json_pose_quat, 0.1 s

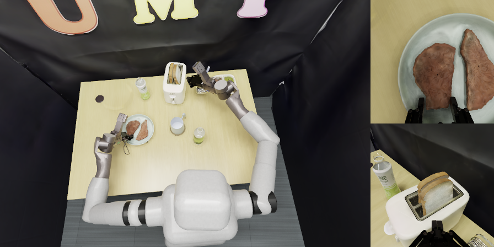R 688 -22 220, 62 63 -47, 72 -70 0, 0. L 439 373 28, 42 -19 -89, -40 -92 0, 44. Camera 29 38 1234, 35 -2 -94, -8 -100 -1
{"right": {"position": [0.688, -0.022, 0.220], "rotation": [0.200, -0.789, -0.334, -0.475], "gripper": 0.000}, "left": {"position": [0.439, 0.373, 0.028], "rotation": [0.049, 0.951, -0.199, 0.233], "gripper": 0.044}}

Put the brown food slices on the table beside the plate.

{"right": {"position": [0.689, -0.021, 0.220]}, "left": {"position": [0.438, 0.372, 0.049], "rotation": [0.049, 0.950, -0.200, 0.233], "gripper": 0.000}}
